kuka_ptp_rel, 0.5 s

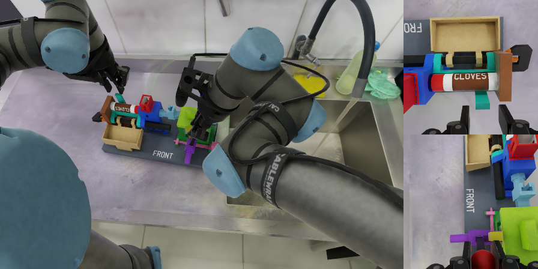R joints -39 -94 -116 -41 103 -30, 399 81 448, 4 42 -91, 99 -11 0, 27. L joints -72 -96 -106 -67 89 204, 527 331 435, 0 0 -100, 10 99 0, 35. Camera 73 10 1020, 47 8 -88, 9 -100 -4

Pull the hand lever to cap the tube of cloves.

R: PTP_REL {A1 -1.56, A2 1.39, A3 -2.97, A4 1.22, A5 0.51, A6 -1.51}
R: GRIP(0.0)
L: GRIP(34.7)
